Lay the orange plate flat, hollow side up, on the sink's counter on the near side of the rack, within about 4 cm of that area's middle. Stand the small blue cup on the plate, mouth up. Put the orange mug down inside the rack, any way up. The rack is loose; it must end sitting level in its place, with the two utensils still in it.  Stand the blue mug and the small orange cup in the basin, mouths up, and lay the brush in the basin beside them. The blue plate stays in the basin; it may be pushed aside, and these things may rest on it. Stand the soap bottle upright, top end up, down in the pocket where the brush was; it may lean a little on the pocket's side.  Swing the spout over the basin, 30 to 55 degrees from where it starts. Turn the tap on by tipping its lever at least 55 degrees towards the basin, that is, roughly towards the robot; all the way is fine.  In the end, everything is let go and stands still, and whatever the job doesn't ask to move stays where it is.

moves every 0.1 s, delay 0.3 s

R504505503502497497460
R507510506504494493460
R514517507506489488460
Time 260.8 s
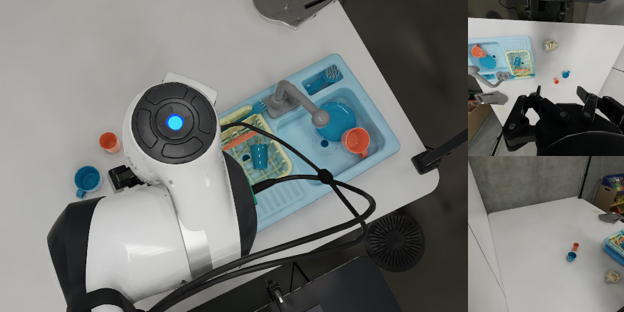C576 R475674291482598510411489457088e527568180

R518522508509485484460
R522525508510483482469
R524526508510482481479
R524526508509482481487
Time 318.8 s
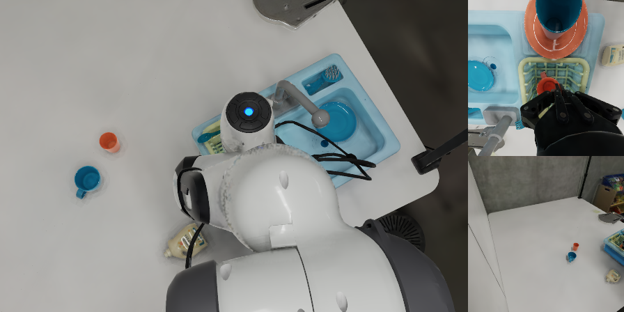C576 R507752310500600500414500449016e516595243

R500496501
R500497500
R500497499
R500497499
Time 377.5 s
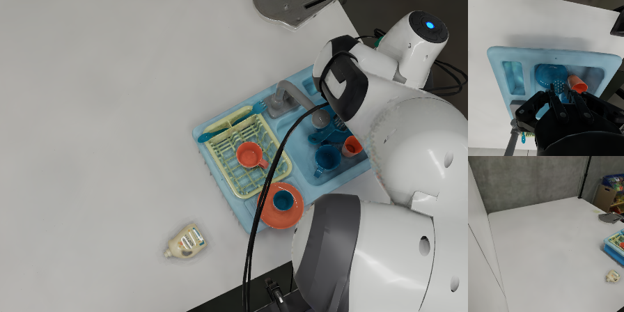C576 R562750333483598487555499416030e544612253

R499508511502498501490
R498508510
R498507511
R499504512503498501490
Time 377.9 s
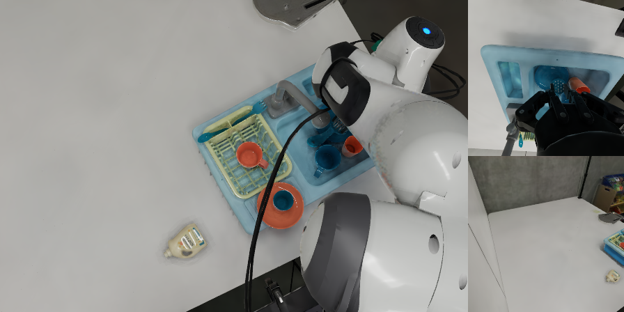C576 R562753333483598488556500417030e545614253

R500501513503498501490e509507500
R500499513503498501490
R500499512
R500499512
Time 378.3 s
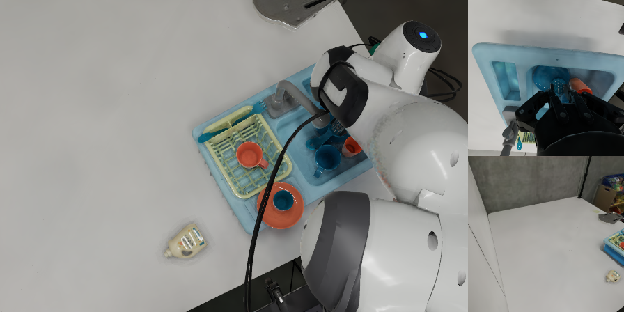C576 R561755332483598487557499418030e546615253

R499499510
R499500508
R500501504
hold
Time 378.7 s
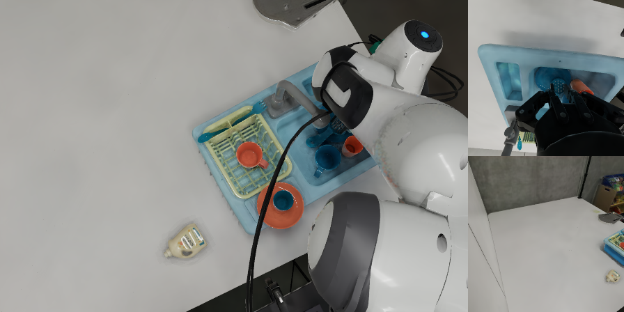C576 R561755334482598489557501418030e547615253

hold
hold
hold
hold
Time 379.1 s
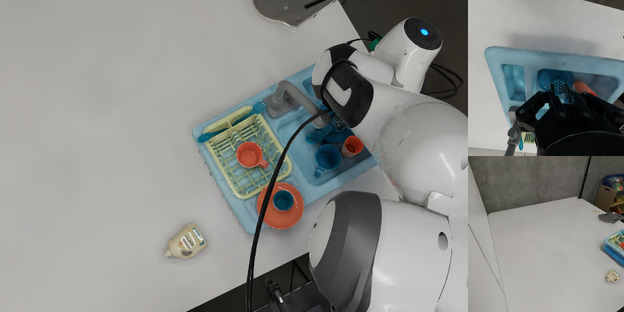C576 R561755335482598490558502418030e548616253

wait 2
R499499499499500500520
R499499499499500500520
R499499499499500500520
R499499499499500500514
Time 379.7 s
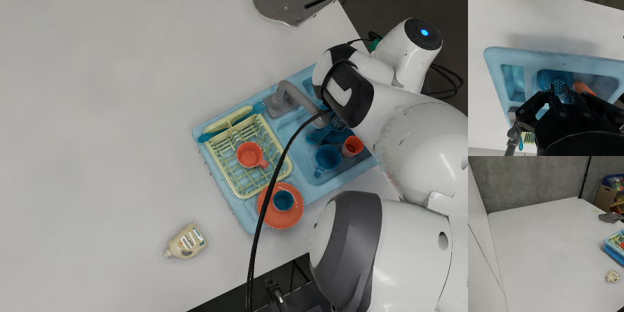C576 R561755335482598490558502418030e548616253

R500499499499500500505
hold
hold
hold
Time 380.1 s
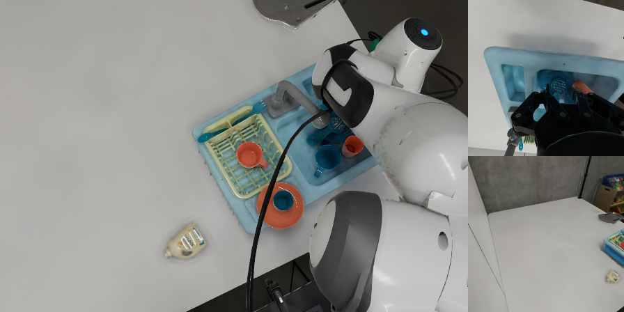C576 R561755335482598490558502418051e548616253

hold
hold
hold
hold
R499500499
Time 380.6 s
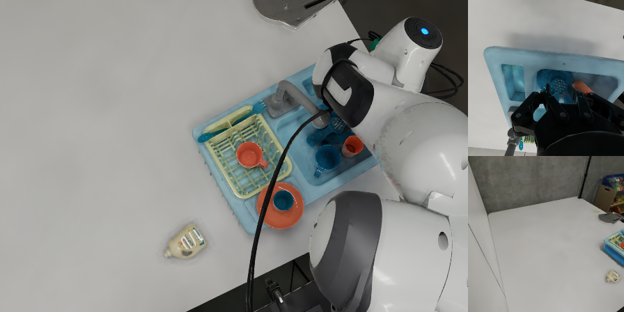C576 R561755335482598489558502418050e548616253

R499500497
R498485496500500498500
R497471495500500497500
R495452496500500492500
R493438495500500488500
R490426493499500483500
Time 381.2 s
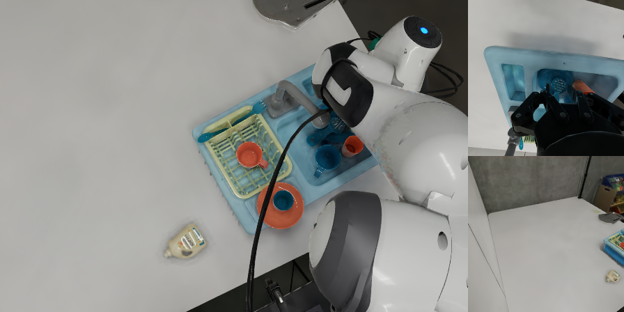C576 R561754336482598489558501418050e546614253

R487420491499500480500
R485417488499500478500
R484418486500500478500
R483420481501499478500
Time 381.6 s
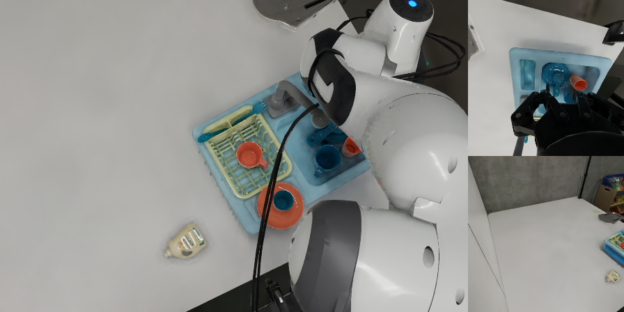C576 R559736339498599489558492419051e539605249

R483423478502499479500
R480427472503499479500
R477429467504499480500
R469441460506498480500
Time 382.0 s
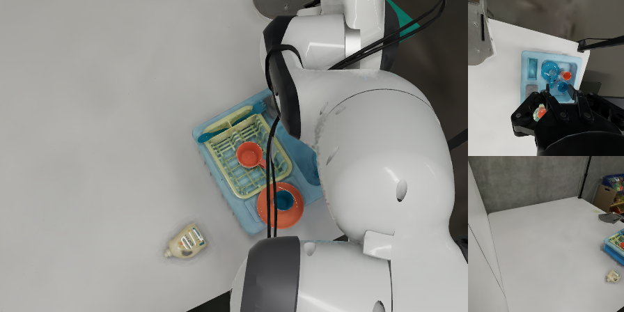C576 R554711339522597489555478420051e527592241

R461452455507498481500
R458474453508497484500
R458492453507497488500
R462504455507497491500
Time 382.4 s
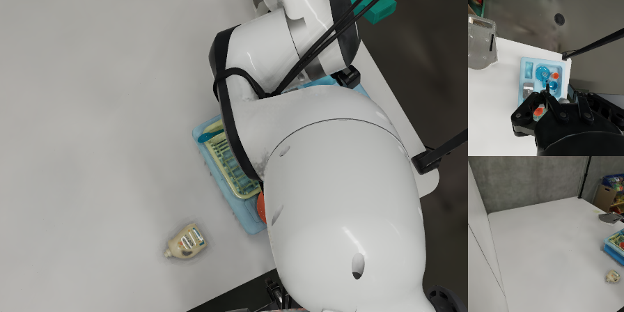C576 R546691334545589494550470419051e519582229

R465512458506498493500
R465516460506498495500
R464519462507497495500
R474514470505497498500
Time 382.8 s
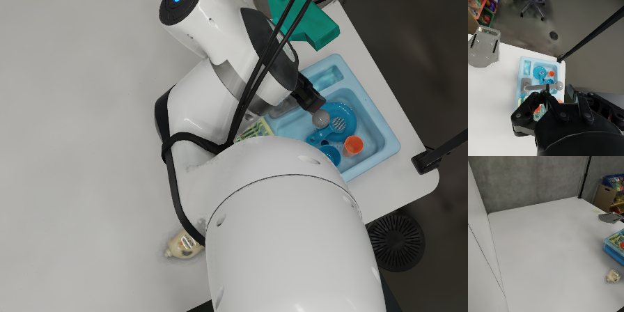C576 R534689324558582502548468418051e515577220

R474516470505497498500
R474518470506497499500
R470522467506497498500
R474518472505497500500
